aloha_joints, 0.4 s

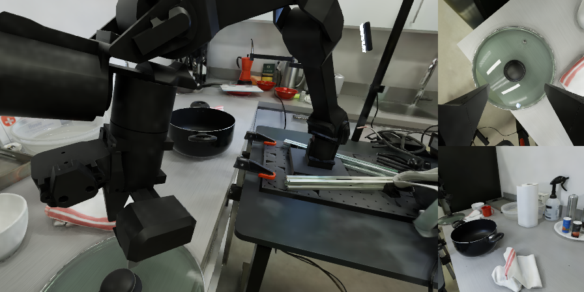R joints 52 133 116 -58 0 0, 318 401 142, 16 19 -97, 78 -63 0, 77. Camera 177 557 368, 17 -87 -46, -97 -22 7
[0.901, 2.325, 2.027, -1.020, 0.000, 0.006, 0.89]

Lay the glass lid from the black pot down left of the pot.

done
